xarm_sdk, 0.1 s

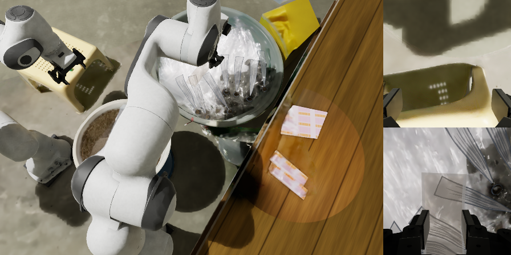R 639 -138 399, 15 0 -99, 2 -100 0, 31. L 328 300 305, 0 1 -100, -100 2 0, 85. Camera 198 -389 1136, 25 19 -95, 58 -81 0
right.set_servo_cartesian([639.2, -138.4, 398.8, 179.9, -8.7, 1.4])
right.set_gripper_position(313)
left.set_servo_cartesian([328.3, 300.3, 305.2, 180.0, 0.6, -91.3])
left.set_gripper_position(849)

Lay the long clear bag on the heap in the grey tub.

right.set_servo_cartesian([708.0, -129.2, 354.5, 181.9, -9.7, 2.5])
right.set_gripper_position(0)
